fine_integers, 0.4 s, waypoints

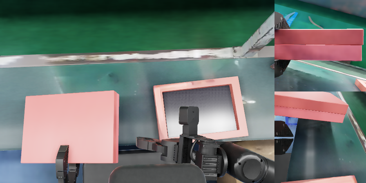R 176 9 125, 19 65 -74, 5 -75 -65, 4. L 164 230 120, 100 -4 -2, -3 -26 -96, 51. Camera 161 19 1034, 19 -1 -98, -4 -100 0
17556,860,12512,-24131,299,-2483,357,16445,23031,11991,-14089,11184,-14124,5097

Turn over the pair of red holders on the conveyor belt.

17556,846,12506,-24132,301,-2480,504,15009,23202,10357,-12035,12268,-12168,3744
